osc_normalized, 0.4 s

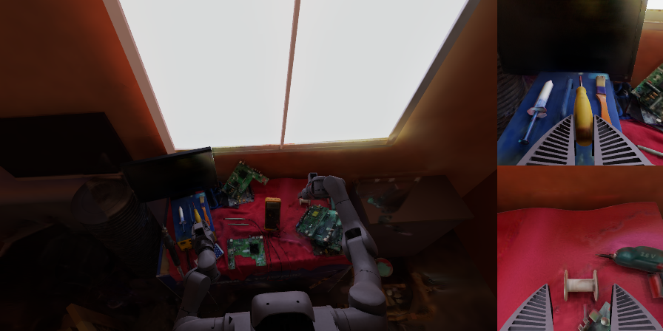R 680 -280 90, 40 -3 -92, -9 -100 0, 80. L 512 305 184, 82 25 -51, 29 -96 0, 23. Camera -58 60 1324, 63 -1 -78, -6 -100 -3

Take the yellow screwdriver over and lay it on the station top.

[0.040, -0.004, -0.183, 0.004, 0.004, 0.015, -0.37, 0.027, 0.008, -0.077, 0.002, -0.005, -0.078, 1.00]
